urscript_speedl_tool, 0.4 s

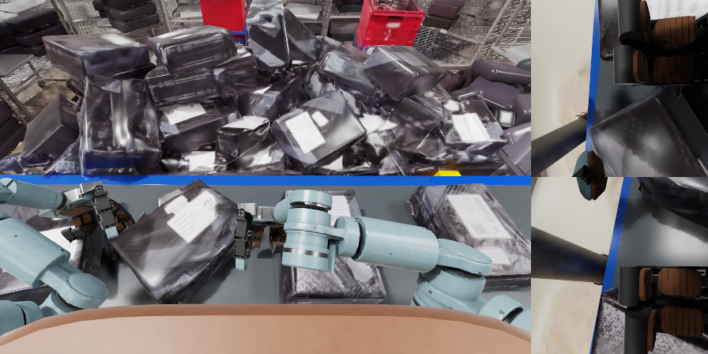R -30 567 249, -19 47 -86, -21 -88 -43, 144, tips -79 -43 124, -126 -205 90, -99 -215 89, -14 -82 62, 5 -92 53. L -395 581 318, 47 46 -75, -33 88 33, 147, tips -81 47 121, -118 211 86, -92 223 82, -12 83 62, 8 92 53. Base. Head 0 49. Camera 723, 0 75 66, 100 0 0

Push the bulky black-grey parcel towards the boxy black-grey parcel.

speedl(in_tool([-0.004, -0.035, 0.006, -0.01, 0.05, 0.01]), a=5) # right
rq_move(1) # right
set_thumb([0.000, 0.000, 0.000]) # right
set_index([0.000, 0.000, 0.000]) # right
set_middle([0.000, 0.000, 0.000]) # right
set_ring([0.000, 0.000, 0.000]) # right
set_little([0.000, 0.000, 0.000]) # right
speedl(in_tool([-0.001, -0.012, 0.019, -0.03, 0.00, 0.02]), a=5) # left
rq_move(2) # left
set_thumb([0.000, 0.000, 0.000]) # left
set_index([0.000, 0.000, 0.000]) # left
set_middle([0.000, 0.000, 0.000]) # left
set_ring([0.000, 0.000, 0.000]) # left
set_little([0.000, 0.000, 0.000]) # left
set_base([0.000, 0.000, 0.000])
set_head([0.00, 0.00])
